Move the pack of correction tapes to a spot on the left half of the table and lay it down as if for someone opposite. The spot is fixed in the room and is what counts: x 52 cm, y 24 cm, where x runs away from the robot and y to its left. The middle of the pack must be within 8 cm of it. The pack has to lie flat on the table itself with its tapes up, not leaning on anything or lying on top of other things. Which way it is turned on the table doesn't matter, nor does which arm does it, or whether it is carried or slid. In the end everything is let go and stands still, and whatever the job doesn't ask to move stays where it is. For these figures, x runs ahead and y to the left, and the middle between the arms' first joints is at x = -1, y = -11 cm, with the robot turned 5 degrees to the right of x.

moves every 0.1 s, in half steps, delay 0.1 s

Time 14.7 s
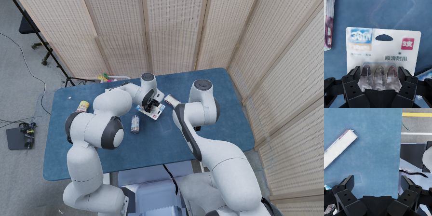C561 R541734358502600498514498401085e554649242 L480784409501600500452500412067e438659317

L416446480
L404450470
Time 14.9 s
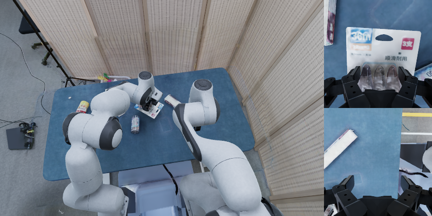C561 R541734358502600498514498401085e554649242 L476781410501600501452501412067e436658315

L426464470
L426476468
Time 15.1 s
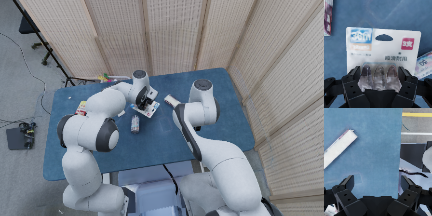C561 R541734358502600498514498401085e554649242 L469778410501600501452501412067e434655312

L426486468
L416490466
